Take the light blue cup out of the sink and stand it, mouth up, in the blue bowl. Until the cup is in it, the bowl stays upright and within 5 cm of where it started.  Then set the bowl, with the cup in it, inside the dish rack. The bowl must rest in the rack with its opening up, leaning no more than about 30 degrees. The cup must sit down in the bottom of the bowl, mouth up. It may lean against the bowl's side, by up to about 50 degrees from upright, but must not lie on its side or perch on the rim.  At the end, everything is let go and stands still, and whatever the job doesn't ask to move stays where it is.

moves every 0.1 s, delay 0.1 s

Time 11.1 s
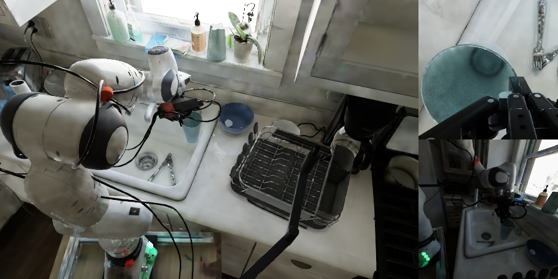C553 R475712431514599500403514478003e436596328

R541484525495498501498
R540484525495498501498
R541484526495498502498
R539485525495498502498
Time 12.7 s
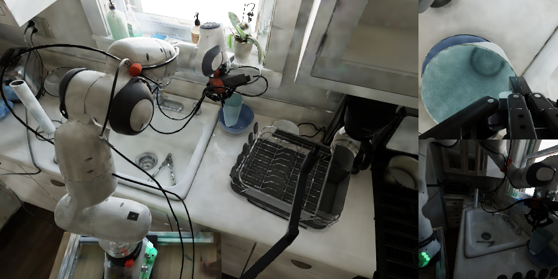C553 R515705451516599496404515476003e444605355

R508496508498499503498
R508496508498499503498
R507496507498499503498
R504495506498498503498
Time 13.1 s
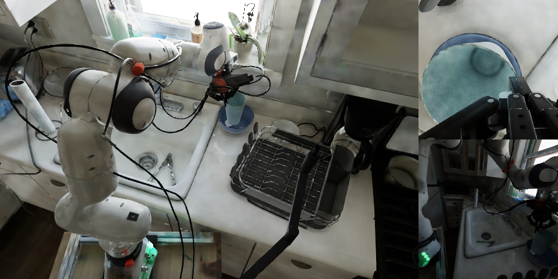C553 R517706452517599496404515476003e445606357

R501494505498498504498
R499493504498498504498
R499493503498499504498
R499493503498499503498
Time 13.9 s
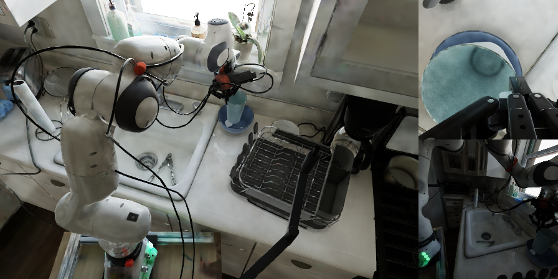C553 R518704453513599495404512474003e446608359

hold
hold
hold
hold
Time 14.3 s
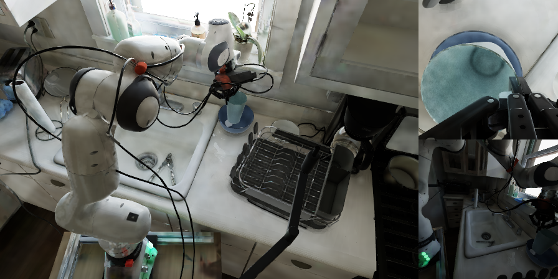C553 R518705453513599494404511474003e446608360

hold
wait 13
R503507503
R506513508
R511522514
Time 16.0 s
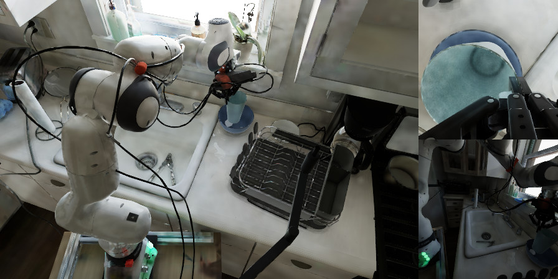C553 R518705453513599495404511474003e447609360

R516529521
R520534527
R522535530
R520529527
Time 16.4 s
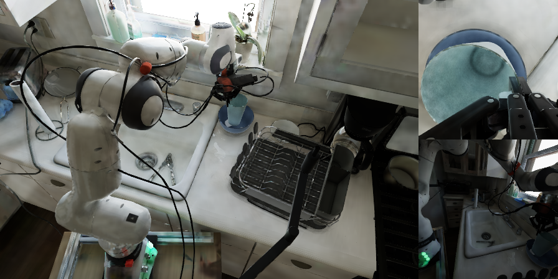C553 R521712456511599494404510476003e449612364

R518526525
R515522522501498498498
R513520520502498498498
R512518518502498498498
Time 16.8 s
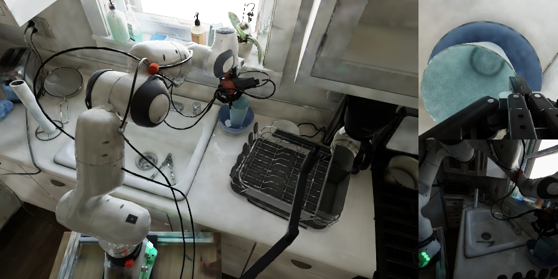C553 R523718459512599493404510476003e451616369

R511516516502498498498
R510515514
R509514514
R509514513
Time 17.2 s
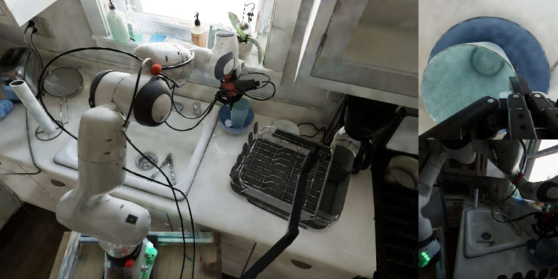C553 R524721460512599493404510476003e451618371

R509514513
R509512512
R508510512
R508508512
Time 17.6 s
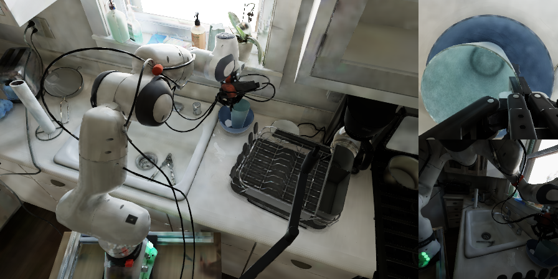C553 R525723461512599493404510476003e452619372

R507506511
R506505509
R504504506
R503502503
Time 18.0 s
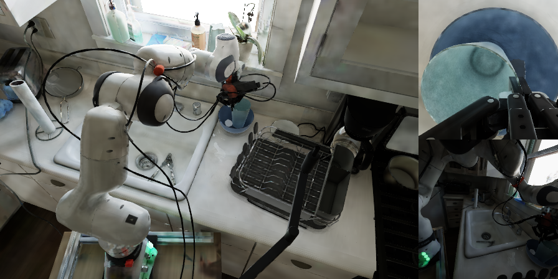C553 R526724463513599495404512474003e452620373

R502501501
hold
hold
R500501498
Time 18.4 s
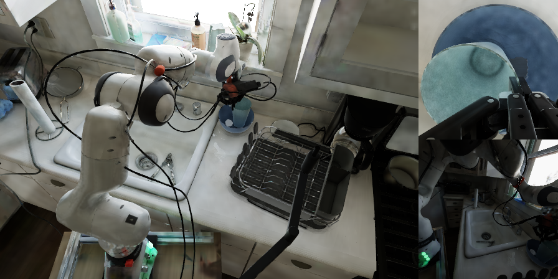C553 R527724464514599495404512474003e453621374

R500501498
R500501498
R499501498
R499501498
R499501498
R499501498
R499501498
R499501498
R499501498
R499501498
R499501498
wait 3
R499500498500501500522
R499500498500501500522
R499498499500500500520
R499493502500500500510
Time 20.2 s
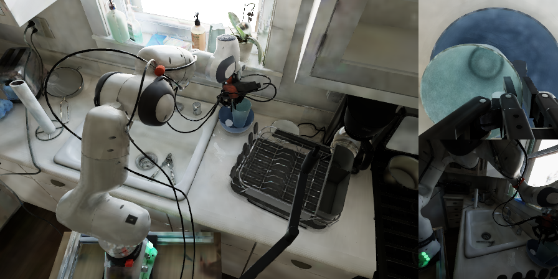C553 R527726463513599494404511474018e453621374

R497477505
R495464506
R483457502502500499500
R472454496503500499500
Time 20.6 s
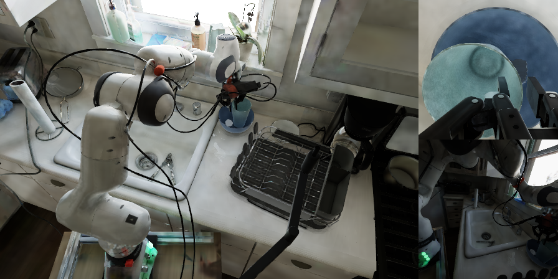C553 R526723463514599495404512474024e452620373

R459464488504501499500
R452476480505501499500
R456496479505501498500
R464511479505501497500
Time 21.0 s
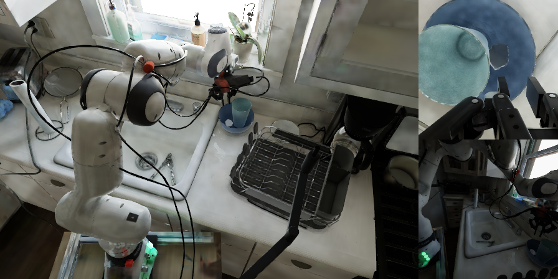C553 R515716463514599501404514474024e447613367

R477511482503501497500
R489515488502501497500
R497513493
R502512498
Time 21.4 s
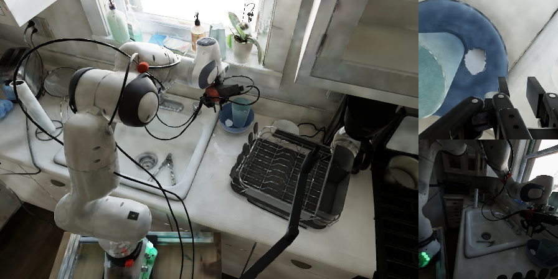C553 R509724459515599503405515474024e445610364

R503510501
R504509503
R505508504
R505506505
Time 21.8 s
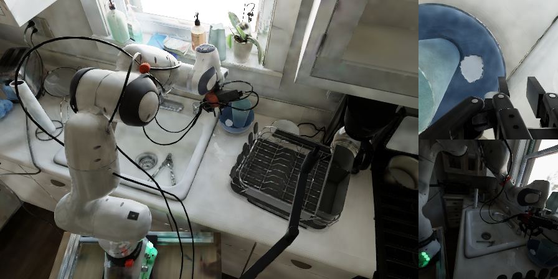C553 R509728458515599503405515474024e445611364

R505505505
R504504506
R503504506
R503504506
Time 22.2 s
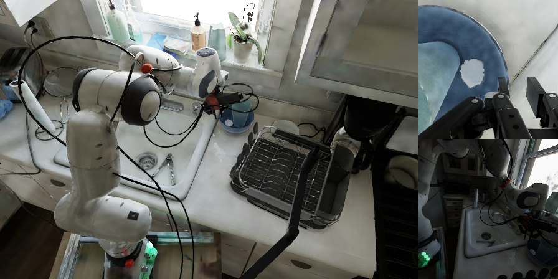C553 R510732458516599503405516474024e445612366

R502501506
R502499506
R501496506
R501495507
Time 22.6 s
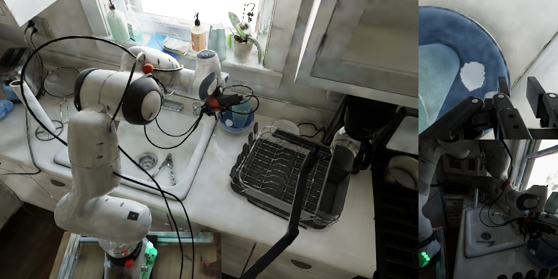C553 R511733458516599503405516474024e445613367

R500494507
R500494507
R500495506
R501495505
R501495503
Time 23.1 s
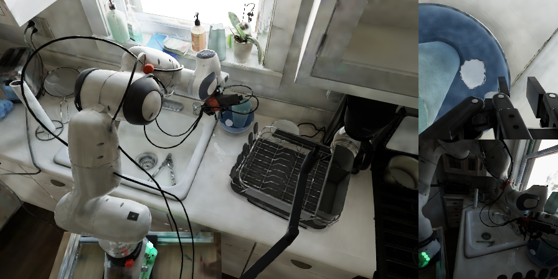C553 R510733459516599504405516475024e446613367

R502496501
R501498500
hold
R499500498
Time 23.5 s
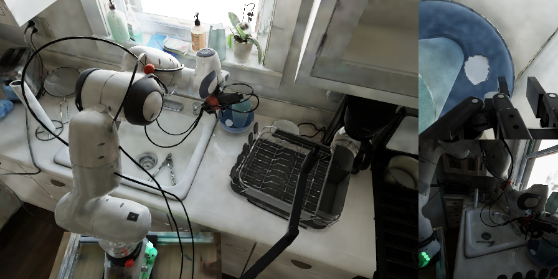C553 R511732460517598504405517475024e446613367

R499500498
R499500498
R499500498
R499500498
R499500498
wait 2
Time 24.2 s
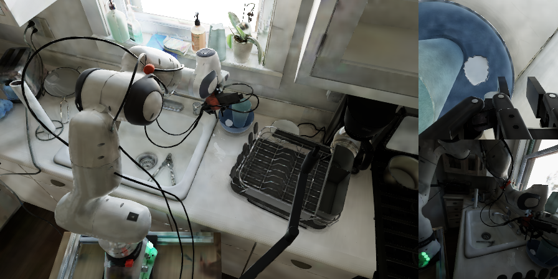C553 R511732460517599504405517475024e446613367

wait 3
R501506501
R502512501
R502515501
R503519501
R504520502
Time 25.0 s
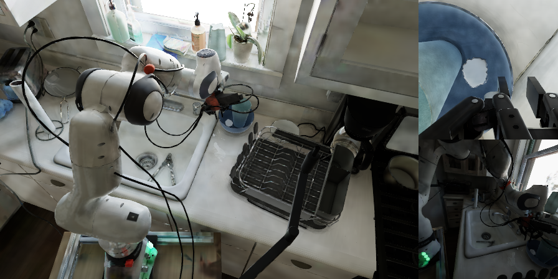C553 R511734459516599503405517475024e446613367

R504520504
R505518506
R505517508
R506517509
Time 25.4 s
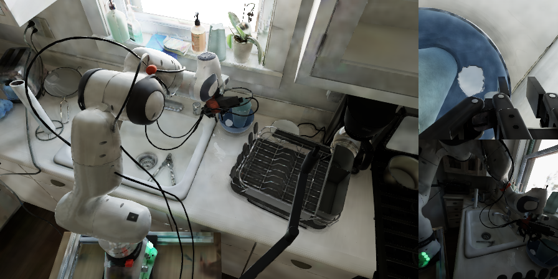C553 R511737458516599501404516475024e447615369

R505514509
R505512509
R505509509
R505508509503500500500
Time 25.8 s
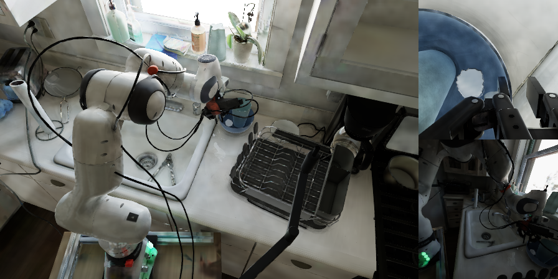C553 R511739458516599501405516475024e447615370

R505508509503500500500
R504508509503500500476
R503508508503500500476
R501506506502500500479
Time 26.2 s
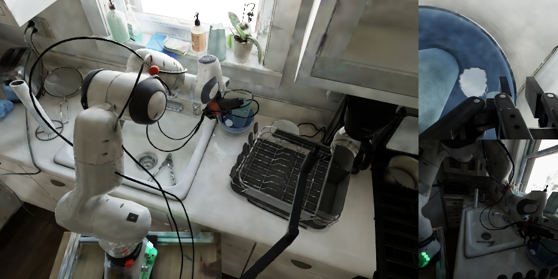C553 R512740459517599503405517475012e448616370

R500503504501500500488
hold
hold
hold
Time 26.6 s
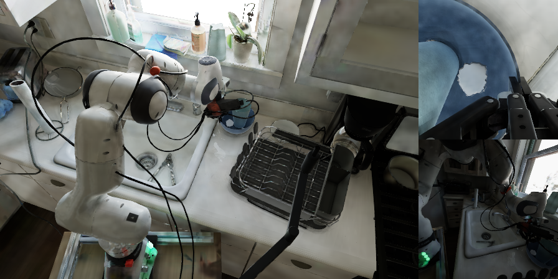C553 R513741460517599504404517476003e448617371

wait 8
R500488497
R501476494500501500497
R502456490500502500497
R503436486500503500497
R503421481499504501497
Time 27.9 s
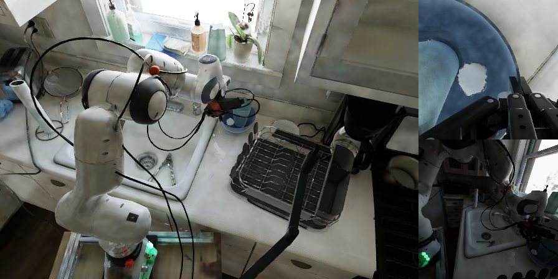C553 R513738460517598504404517476003e448615369

R503415477499504501497
R505416471498505500497
R508420466498505499497
R514431456497505498497
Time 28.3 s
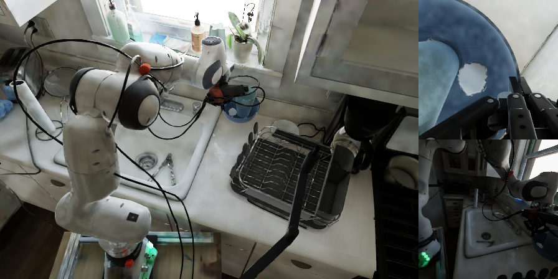C553 R515713456515599505403516480003e446607359

R520440448497506498497
R523458443497506498497
R523473440498506499497
R521484442498505499497
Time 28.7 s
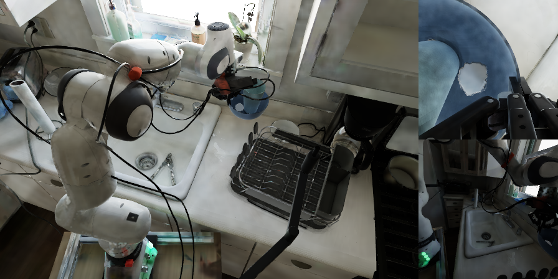C553 R522699445516599504402516485003e445602349

R520491442497503499497
R520493443498502499497
R519494445498502499497
R520494445
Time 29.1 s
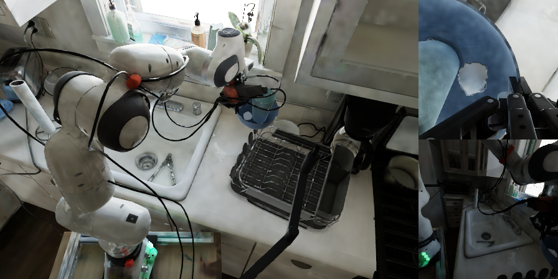C553 R529699432515599502402515489003e445600342

R521493446499502498497
R520493448
R521495449500502497497
R522496450501501497497
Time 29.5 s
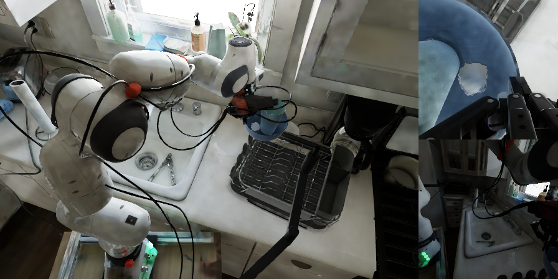C553 R536699418515599500401515491003e446598337

R521498451501501497497
R523501452
R524504454500501498497
R523506457
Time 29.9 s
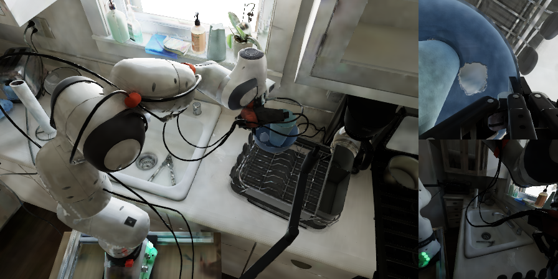C553 R542700407515599500401515493003e446598333

R525511460
R526516463
R527519467
R527522471
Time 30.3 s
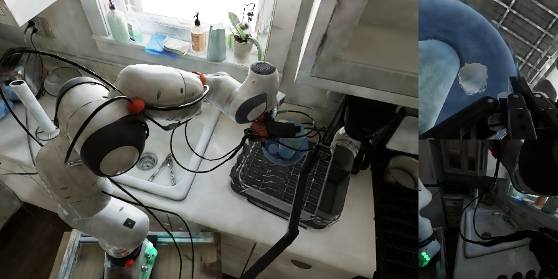C553 R550704396516599500401516494003e448598332

R525521475
R522519479
R519516483
R515511487
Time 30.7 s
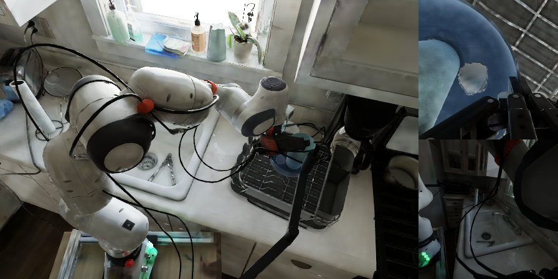C553 R557711388516599500401516493003e451599336

R513508489
R511505491
R511503491
R511502492
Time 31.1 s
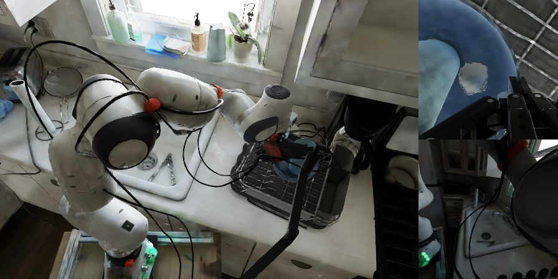C553 R560715386516599500401516493003e453600338

R511502492
R511502492
R511501492
R509500494
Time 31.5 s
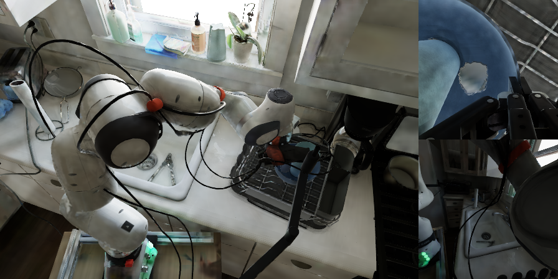C553 R561716384516599500401515493003e454601338

R508498496
R506496497
R506496498
R505496498
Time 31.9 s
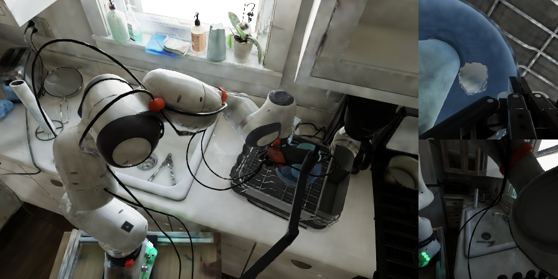C553 R562717383516599500401516493003e454601339

R505496498
R504496498
R503497498
R501498499
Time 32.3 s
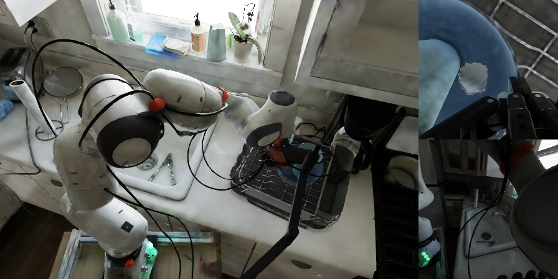C553 R563716383516599500402516493003e455601339

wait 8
R504504498
R509507496
R510507496
R512510496
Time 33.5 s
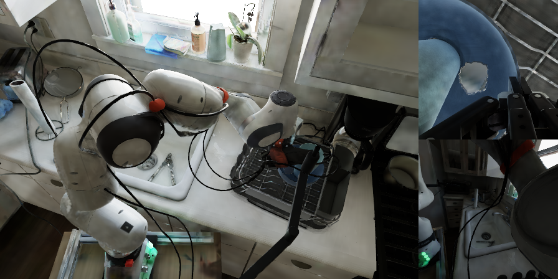C553 R564716382517599500402517493003e455602339

R513511498
R513511499
R513511500
R511509500
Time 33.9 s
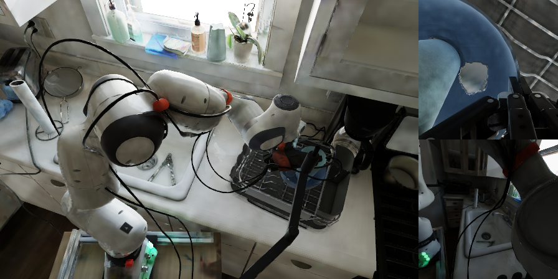C553 R566718381517599500402517493003e456602340

R510509500
R509510500
R508511501
R507509501
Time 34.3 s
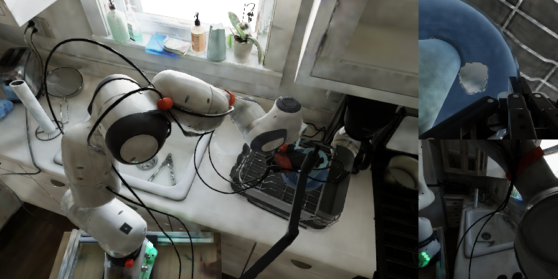C553 R568720380517599500402517493003e458603342

R507507501
R506504501
R506503500
R505502500
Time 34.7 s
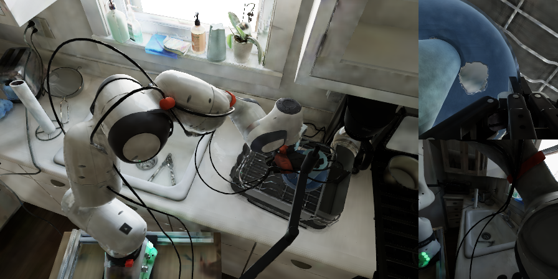C553 R568721380516599500402516493003e459604343

R505503500
R504503500
R504502500
R504501499
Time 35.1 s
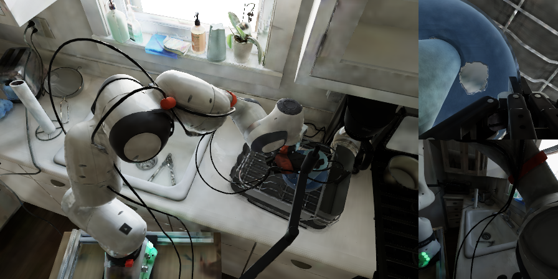C553 R569722381516599501402516493003e459604343

R503501499
R502501498
R502500498
R501500499
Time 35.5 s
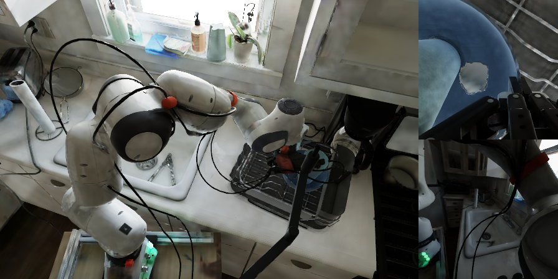C553 R569722381517599500402516493003e459605344

R500500499500501500518
R500499499500501500519
R500497499500501500521
R498496501500500500511
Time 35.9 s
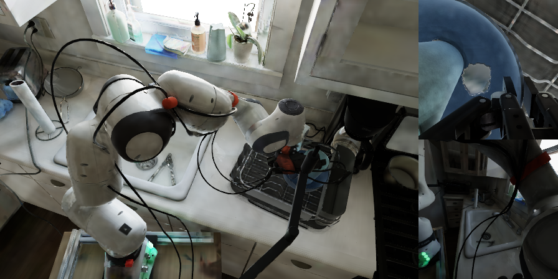C553 R571722380517599500402517494018e460605344

R495488503500500501505
R494479503
R486467504500500501515
R478457505499500502513
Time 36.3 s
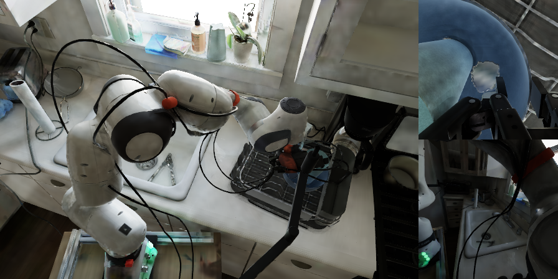C553 R573718381519598501402519494029e459604343

R466460507499500502539
R457468509499501503530
R454479509499501503528
R455488506499501503521
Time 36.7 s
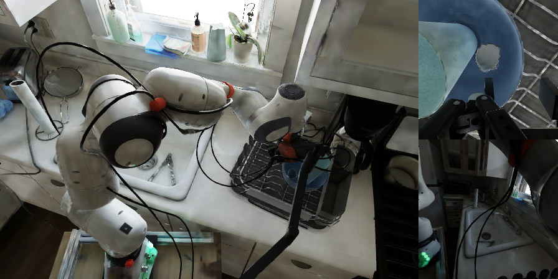C553 R569708385520598502402520493056e455601338

R458494502498501503532
R462496500498502503523
R465497499498502503519
R467497499499501503514
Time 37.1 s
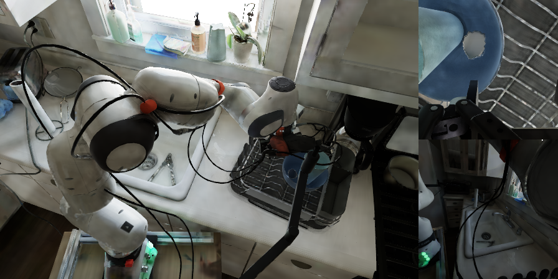C553 R564706387520598502402520493078e452600336

R468496498499501503505
R469496498498501503500
R469496499498501503500
R470497499498501503500
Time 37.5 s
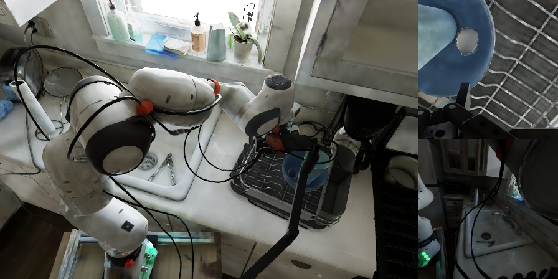C553 R561705389519598502402519493088e451599334

R473498498498501503500
R475499496498501503500
R477500495498501503500
R478500495498501502500
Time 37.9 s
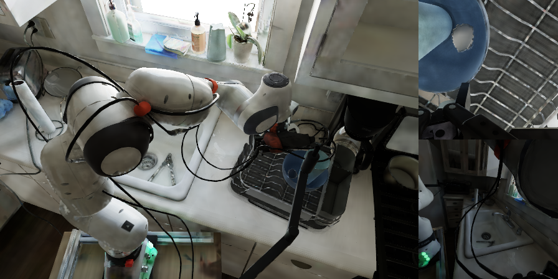C553 R559705389519598502402519493088e450599333

R479500495
R479500495
R481499497
R486498497
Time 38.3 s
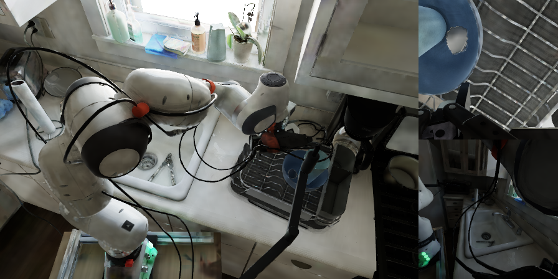C553 R556705389518598500402518493088e449598331

R493498498
R498500498
R502501499
R504502499
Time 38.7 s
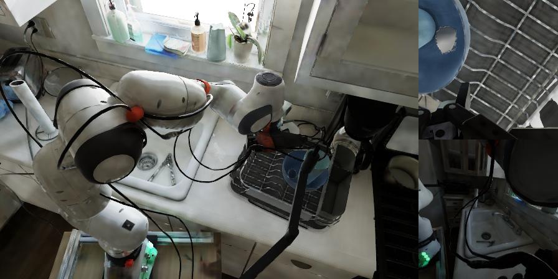C553 R553704388517599501402517494088e448597329

R504502500
R504501501
R503501501
R503501502
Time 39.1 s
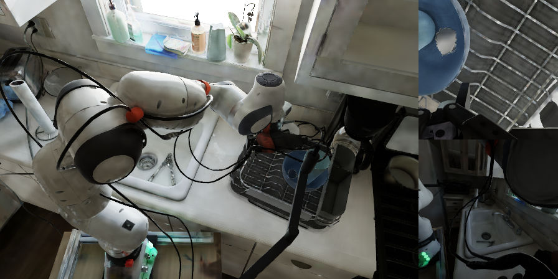C553 R553704388517599500402517494088e448597329

R503501501
R504501501
R504501501
R504500501
R504499502
R503499502
